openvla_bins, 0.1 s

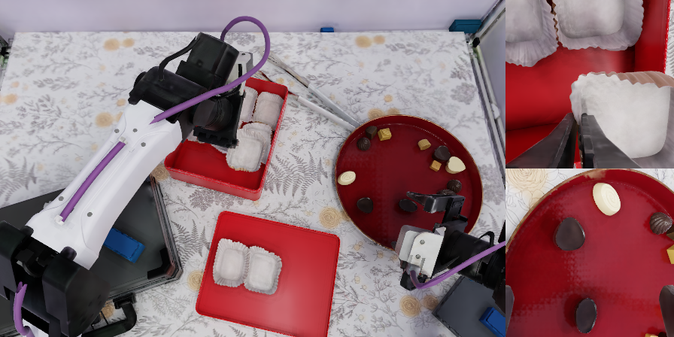R 254 89 631, -64 -29 71, 20 -96 -21, 88. L -40 -54 700, 31 1 95, 93 23 -30, 2. Camera 755, 1 -34 -94

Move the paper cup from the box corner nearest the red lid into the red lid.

128 128 128 128 128 128 255 134 137 125 128 129 128 5
